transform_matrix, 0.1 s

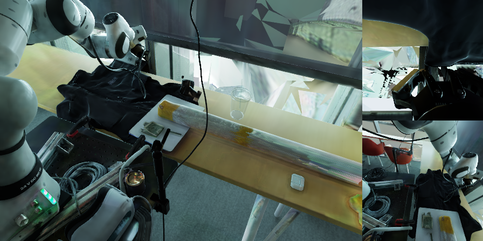R 841 198 75, 58 0 -82, -1 100 0, 40. Camera -152 -544 745, 66 34 -67, 47 -89 0
matrix: -0.818 -0.009 0.576 0.841 -0.011 1.000 0.001 0.198 -0.576 -0.005 -0.818 0.075; gripper: 0.040

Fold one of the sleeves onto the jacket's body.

matrix: -0.820 -0.018 0.572 0.780 -0.016 1.000 0.009 0.203 -0.572 -0.001 -0.820 0.121; gripper: 0.000
